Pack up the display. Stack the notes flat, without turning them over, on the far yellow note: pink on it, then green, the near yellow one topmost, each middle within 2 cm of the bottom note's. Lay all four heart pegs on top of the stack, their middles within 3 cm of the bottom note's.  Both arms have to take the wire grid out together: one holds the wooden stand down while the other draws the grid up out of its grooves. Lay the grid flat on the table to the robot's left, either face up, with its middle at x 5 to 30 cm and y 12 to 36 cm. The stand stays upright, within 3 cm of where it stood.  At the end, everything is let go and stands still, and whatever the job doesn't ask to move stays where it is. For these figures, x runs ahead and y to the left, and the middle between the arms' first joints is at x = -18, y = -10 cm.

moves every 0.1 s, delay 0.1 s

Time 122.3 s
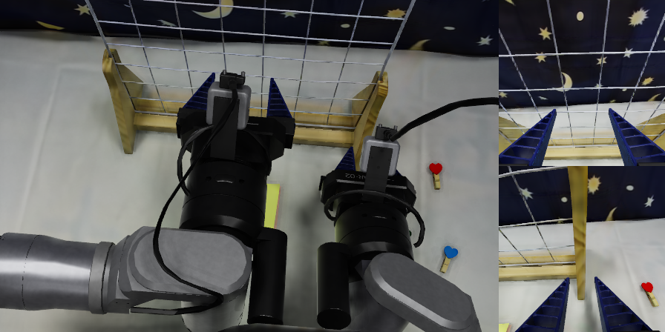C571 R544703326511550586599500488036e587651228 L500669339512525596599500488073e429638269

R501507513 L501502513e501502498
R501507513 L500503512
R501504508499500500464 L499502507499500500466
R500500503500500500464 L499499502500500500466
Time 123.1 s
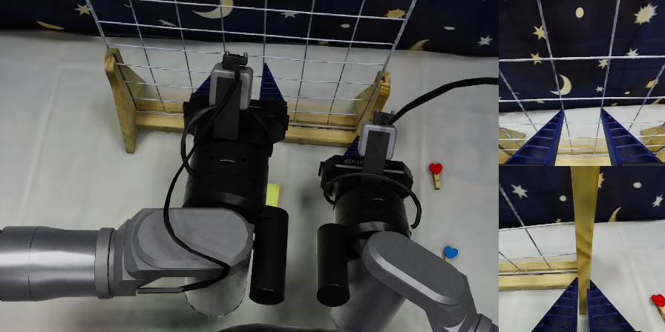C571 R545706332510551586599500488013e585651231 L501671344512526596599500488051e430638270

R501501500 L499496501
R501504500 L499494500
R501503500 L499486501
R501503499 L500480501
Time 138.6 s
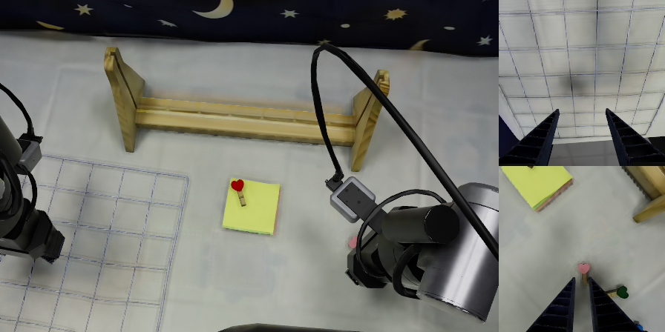C571 R543711291477594524570499571020e608624243 L427700287499600492598499480065e388616249

R504501496
R498500499
hold
hold
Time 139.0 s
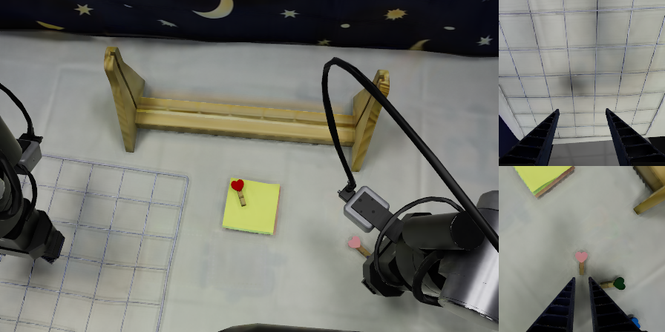C571 R546712289475594524568499573020e611622240 L427700287499600492598499480065e388616249

R497507501500502500500
R495514503500504500500
R496516502
R497514503
R499509502
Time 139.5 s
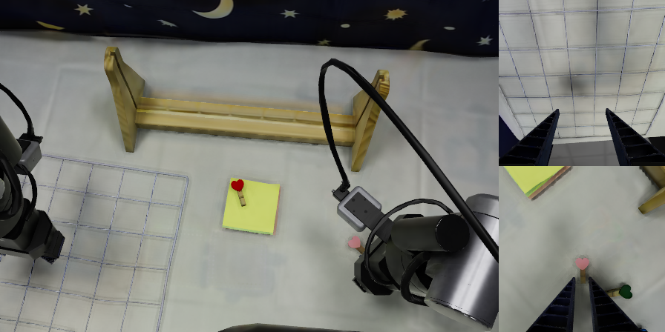C571 R544717290476594524571500571020e608625241 L427700287499600492598499480065e388616249

R499505501
R500503501500500500485
R500501500500500500485
R500501500500500500494
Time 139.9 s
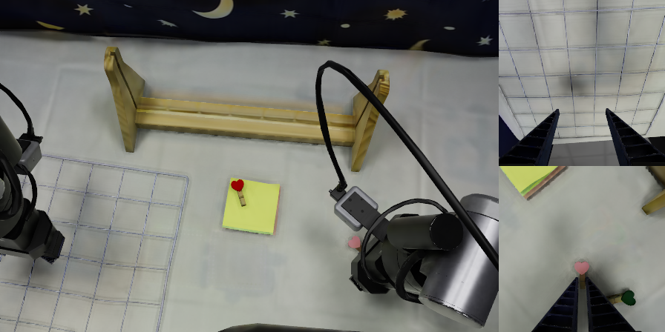C571 R544718291476594524571500571009e607627241 L427700287499600492598499480065e388616249

hold
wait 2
R504485496
R508470492
R504477496
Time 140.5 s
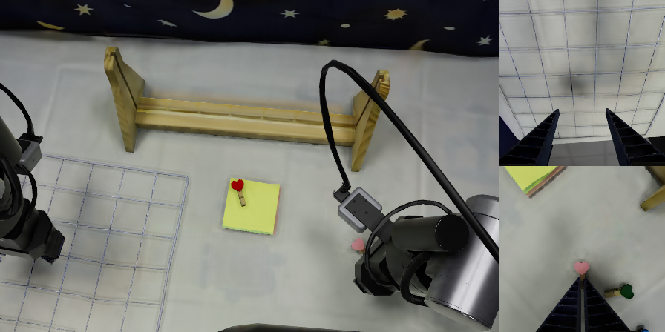C571 R545715289476594524571500571006e609625240 L427700287499600492598499480065e388616249

R499492501
hold
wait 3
R484499510500506500500
R468499519500512500500
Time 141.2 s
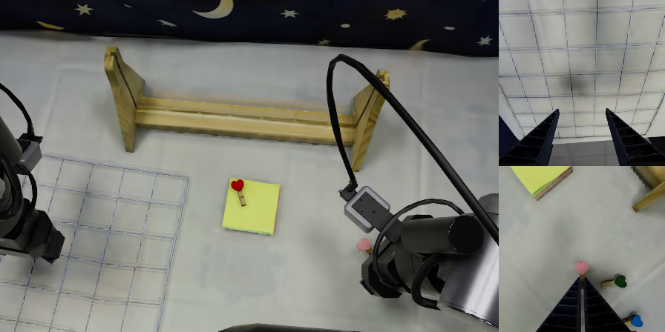C571 R545712289477594524572500569006e609623241 L427700287499600492598499480065e388616249

R457498525501514500500
R457500526500515500500
R455500526500515500500
R457500527501516500500
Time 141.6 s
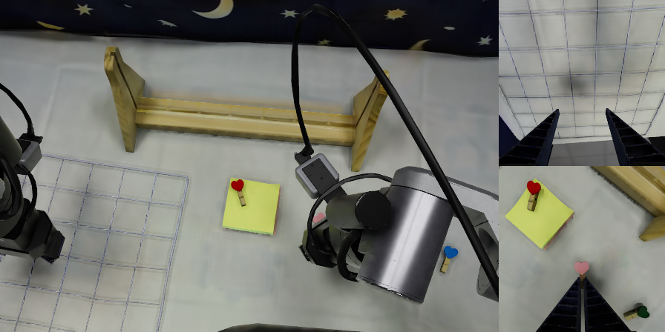C571 R527711299482594528585500552006e593633251 L427700287499600492598499480065e388616249

R457499526501515500500
R460500525500515499500
R467500522500512499500
R475500518500510500500
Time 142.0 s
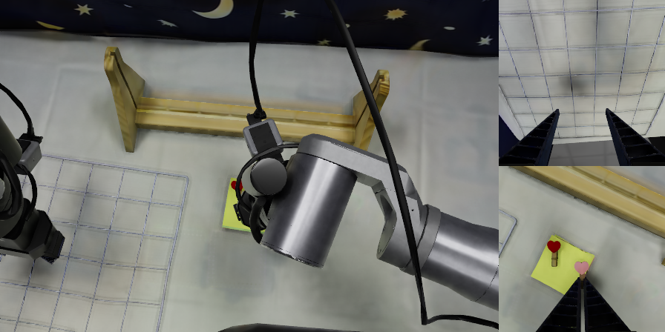C571 R509711310489594532595500533006e573637260 L427700287499600492598499480065e388616249

R489500510500506500500
R498500503
hold
hold
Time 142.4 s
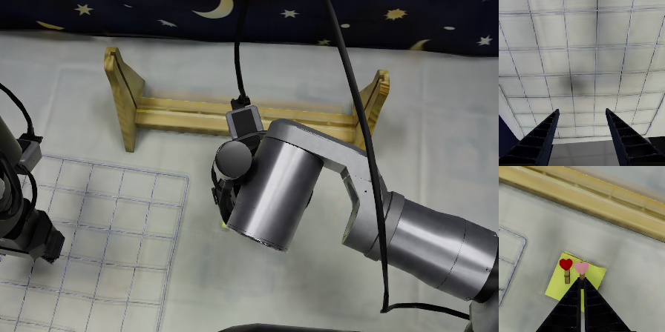C571 R505711313491594532596500526006e565637262 L427700287499600492598499480065e388616249

hold
R501507501
R501514501
R500513499
R500508498
R499504499500499500508
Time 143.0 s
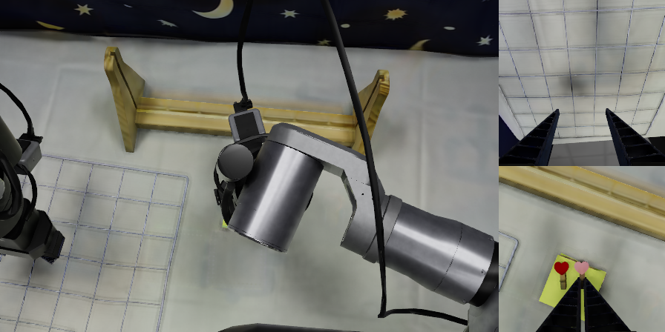C571 R505715314491594533597500526006e565638261 L427700287499600492598499480065e388616249

R499502499500499500508
R499501499500500500505
hold
hold
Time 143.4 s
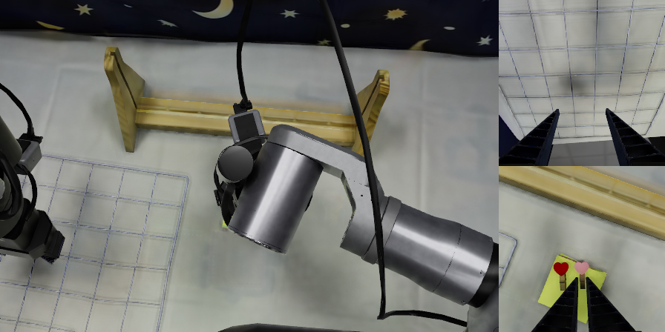C571 R505716314491594533597500526013e565638261 L427700287499600492598499480065e388616249

hold
R499492499
R499484500
R513481496501507500508
R529484489501514500508e526498497
R544494481500520501500e535503488
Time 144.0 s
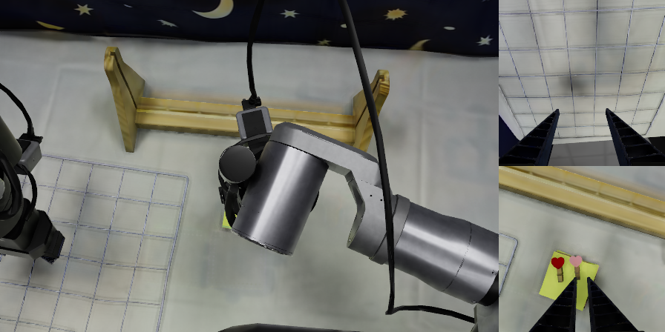C571 R510710312495594534598499518018e569637260 L427700287499600492598499480065e388616249

R551500477500524501500
R555503475499525500500
R554502476500525500500
R555502477500526500500
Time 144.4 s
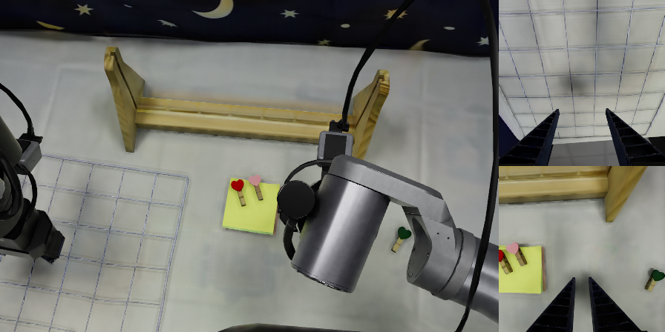C571 R528710303505594533599499486020e582639254 L427700287499600492598499480065e388616249

R554503476500525501500
R546502480500521501500
R537502483500517500500
R518500492500509500500e512495494
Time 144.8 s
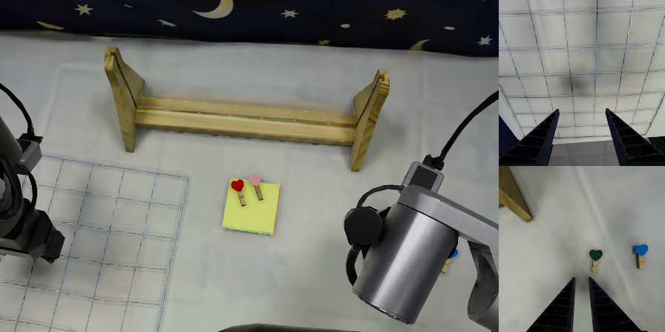C571 R552712293517594529586500449020e595640241 L427700287499600492598499480065e388616249

R505499497e505495502
R498498502
hold
hold
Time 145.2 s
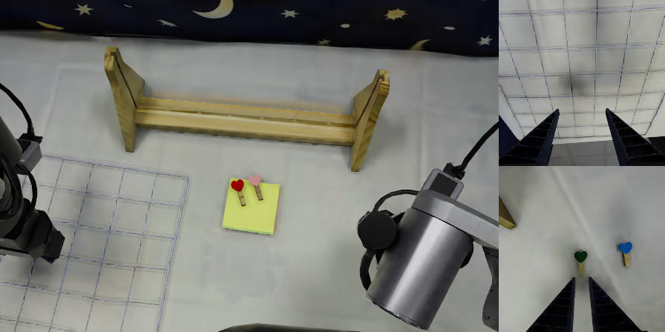C571 R555712291519594528583499445020e597639240 L427700287499600492598499480065e388616249

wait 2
R501507503
R503514505500501500500
R505515505
R504514503
R503509502
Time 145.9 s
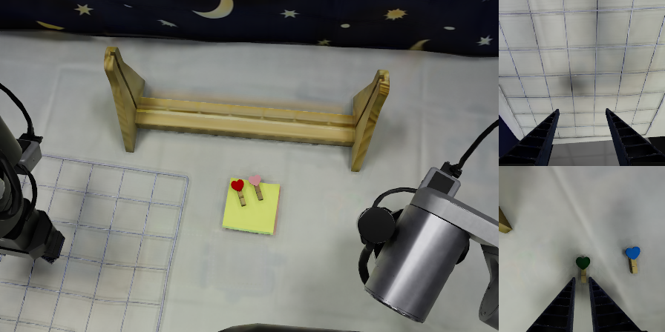C571 R556716293519594528583500444020e596640240 L427700287499600492598499480065e388616249

R502506500
R501503500500500500485
R501502500500500500485
R501501500500500500494
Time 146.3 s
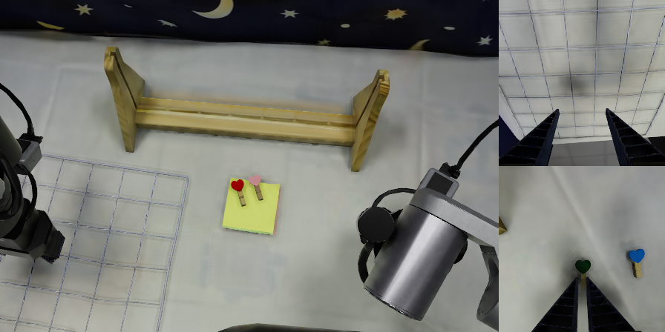C571 R556718294519594528583500444009e596640239 L427700287499600492598499480065e388616249

hold
hold
hold
R499485495500500499506
R496470490
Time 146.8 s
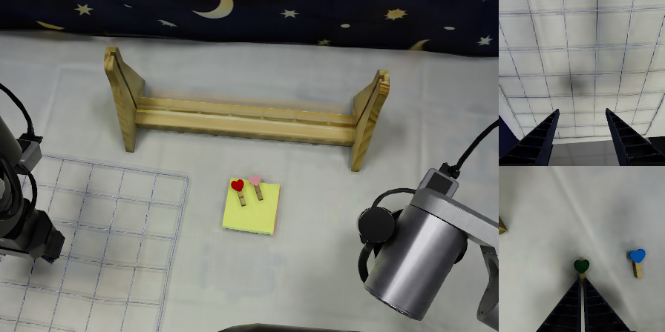C571 R556718293519594527583499444006e596640240 L427700287499600492598499480065e388616249

R493478496e505491507
R496492501e504493506
hold
hold
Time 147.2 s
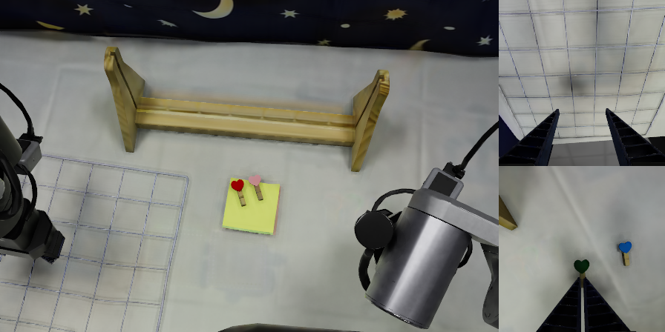C571 R555711291520594528583499444006e597638242 L427700287499600492598499480065e388616249

hold
R478500504500490501500
R457500508500481501500
R446500509500476500500
R445500510500475500500
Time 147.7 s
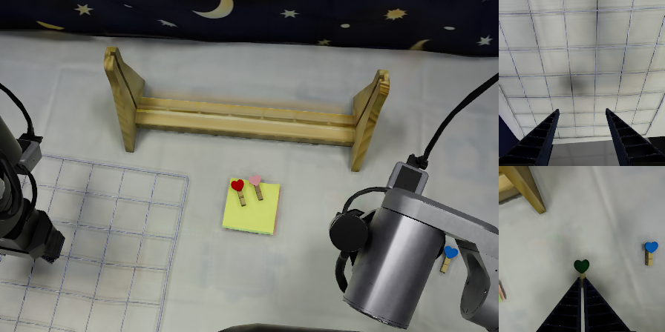C571 R543711293513594531592500461006e592638246 L427700287499600492598499480065e388616249

R444500511500475500500
R445500511501475500500
R445500510501475500500
R446501510500476499500
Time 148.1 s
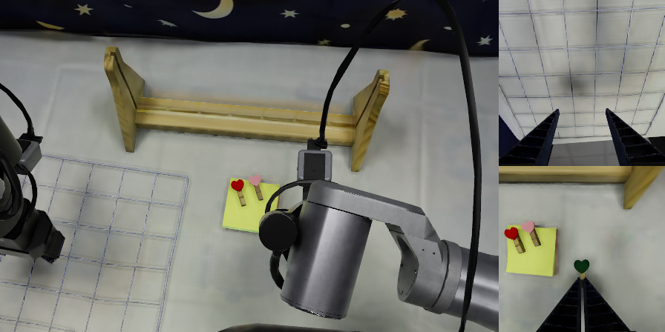C571 R520711298500594534600500499006e579638255 L427700287499600492598499480065e388616249

R455500509500480499500
R465500508500484500500
R483501504500492500500
R496500502
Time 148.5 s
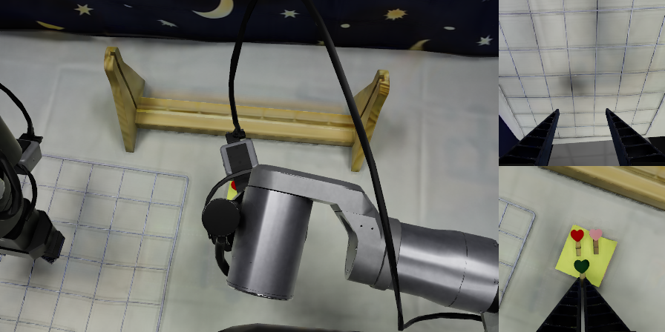C571 R502711302491594533597500526006e568637262 L427700287499600492598499480065e388616249

hold
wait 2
R500507500
R500514500
R501514499
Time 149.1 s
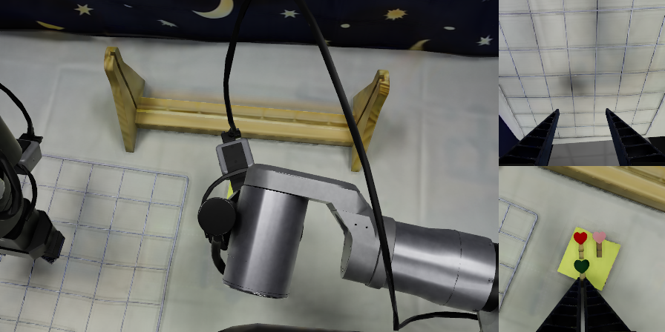C571 R502713302491594533596500526006e567637262 L427700287499600492598499480065e388616249

R501509499
R500504499500500500514
R500501499500500500508
hold
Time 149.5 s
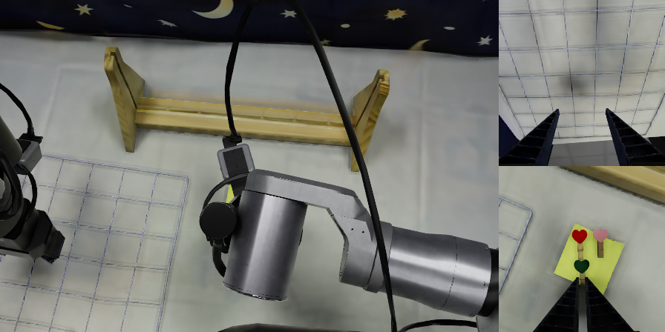C571 R502716302491594533597500526013e567638261 L427700287499600492598499480065e388616249

hold
hold
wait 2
R500492500
R500484500
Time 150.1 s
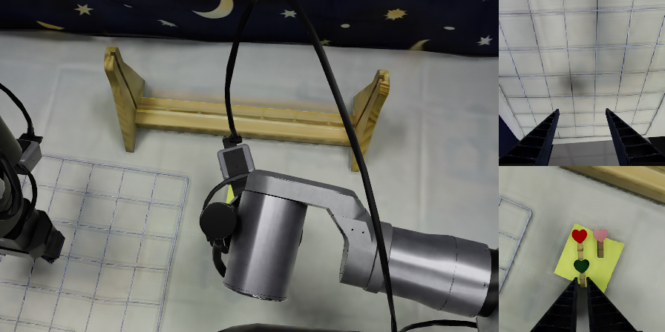C571 R502715302491594532597500526015e567638261 L427700287499600492598499480065e388616249

R512482499500504500506
R525484496500507500506
R541493491500511500500
R549499488500514501500
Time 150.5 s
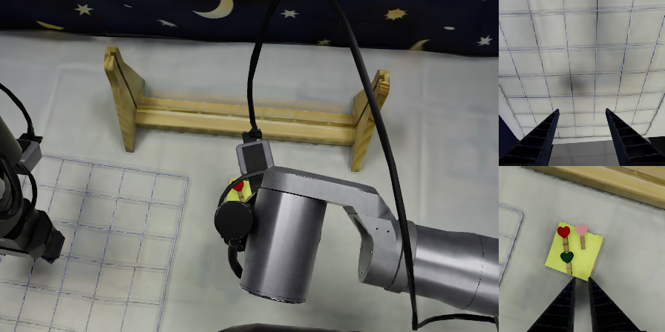C571 R510709300495594533598499518019e574636260 L427700287499600492598499480065e388616249

R553502486500515500500
R552501487500515500500
R553502487500515500500
R554502488500515500500
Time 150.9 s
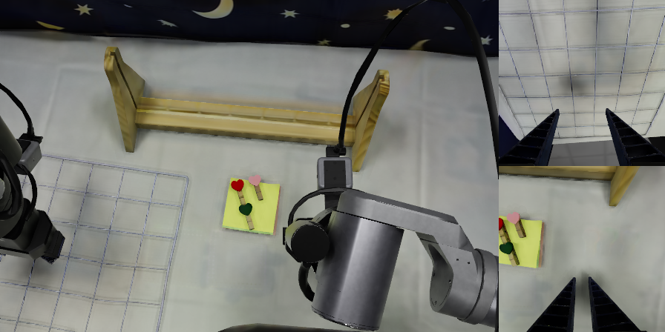C571 R532710294502594534600499495020e590636251 L427700287499600492598499480065e388616249

R553502487500515501500
R552501488500515501500
R552502487500515500500
R552502488500515500500
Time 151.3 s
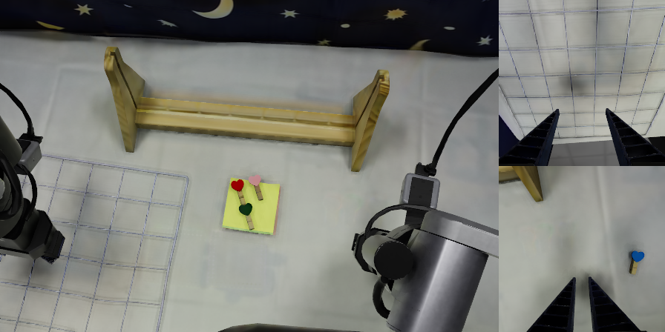C571 R555711288510594532596500473020e604632239 L427700287499600492598499480065e388616249

R544502489500512500500
R537501491500510500500
R518501495500505500500
R505500499
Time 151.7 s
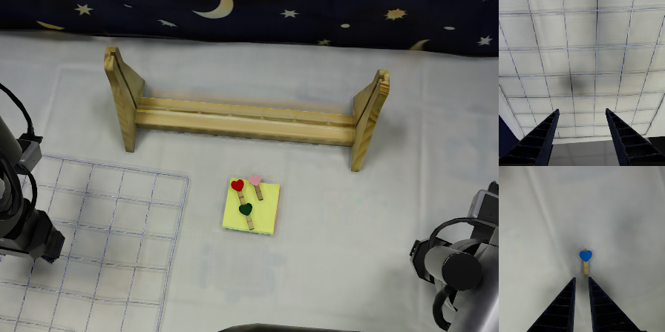C571 R572712284515594530590499457020e613626230 L427700287499600492598499480065e388616249

hold
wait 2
R501507503500501501500
R503514506500502501500
R505515505
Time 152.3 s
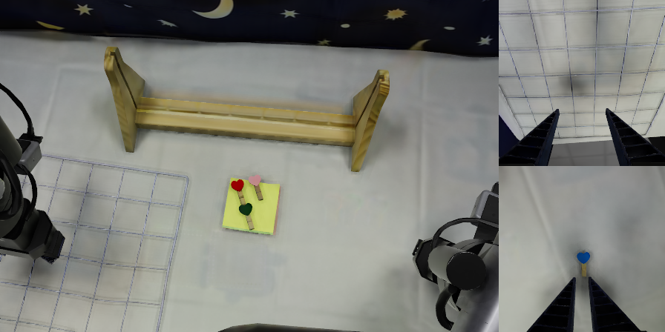C571 R572714285515594531590500456020e613626230 L427700287499600492598499480065e388616249

R504513504
R503509502
R502506501
R501503500500500499486
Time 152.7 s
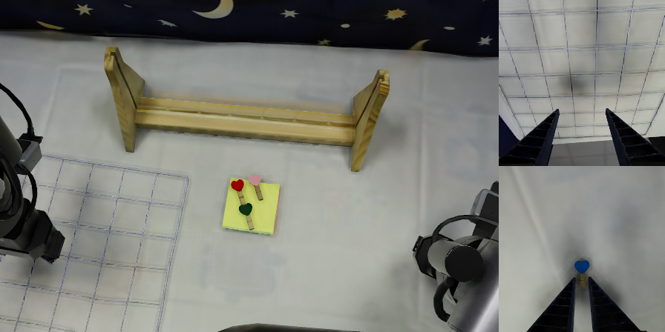C571 R574718286515594530589500455020e612628230 L427700287499600492598499480065e388616249

R501502500500500499486
R501501500500500500494
hold
hold
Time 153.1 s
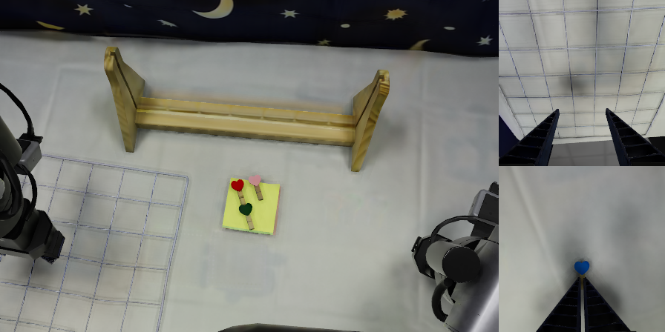C571 R574718286515594531590500455006e612628230 L427700287499600492598499480065e388616249

hold
R498486495499500500506
R496471490
R495478496
R497492500
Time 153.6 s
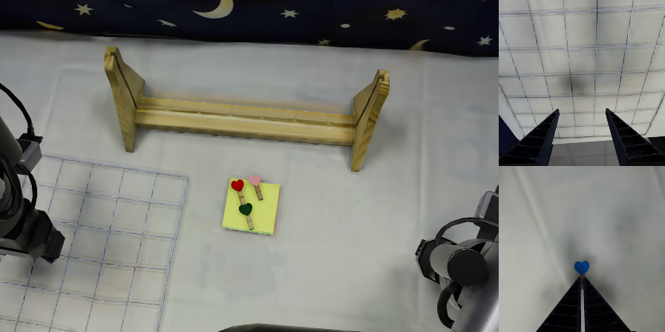C571 R573712284516594529589499455006e613626230 L427700287499600492598499480065e388616249

hold
hold
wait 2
R479500507501493500500
R457500513501486500500
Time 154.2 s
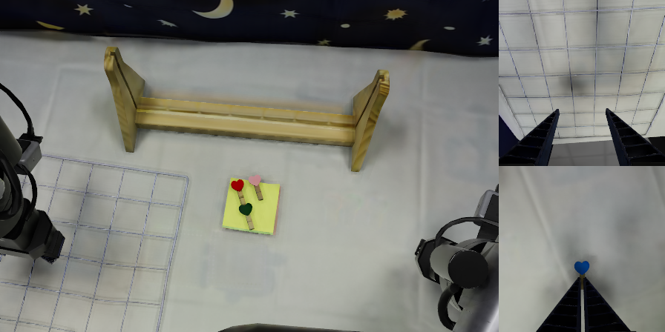C571 R571711284515594530590500457006e612626231 L427700287499600492598499480065e388616249

R445501515500483500500
R446500516500483500500
R445500516500483500500
R446501515500483499500
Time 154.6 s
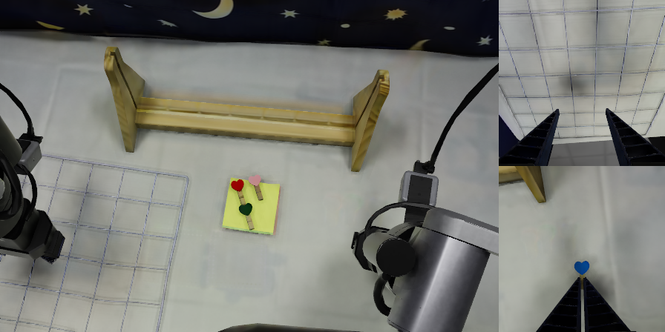C571 R552711290507594533597500477006e603633240 L427700287499600492598499480065e388616249

R445501515500483499500
R446501516500483500500
R446501516500483500500
R446501516500483500500
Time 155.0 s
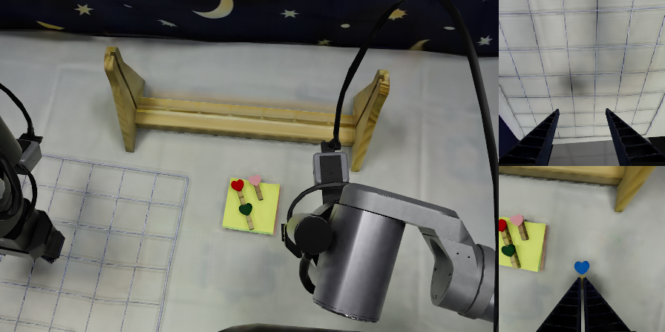C571 R526711298498594534600500506006e586636254 L427700287499600492598499480065e388616249

R454501514500485500500
R464501512500488499500
R482501506500494499500
R495501502
